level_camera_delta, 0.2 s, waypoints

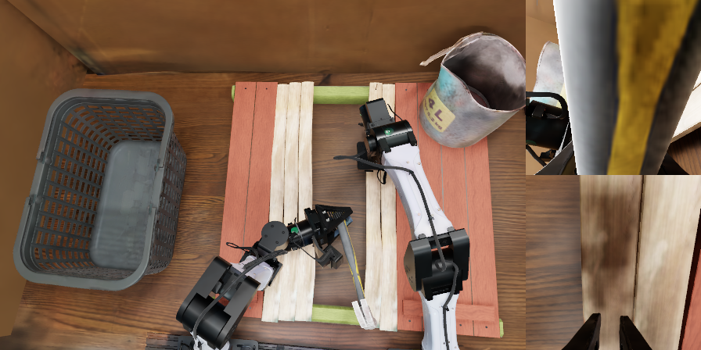R 148 1050 311, 1 100 10, 100 0 -7, 12. L 67 993 166, 93 7 35, 5 95 -32, 38. Camera 1128, -12 96 26, 99 13 0

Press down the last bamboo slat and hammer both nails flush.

R500500500500500500499 L515488500509501499462
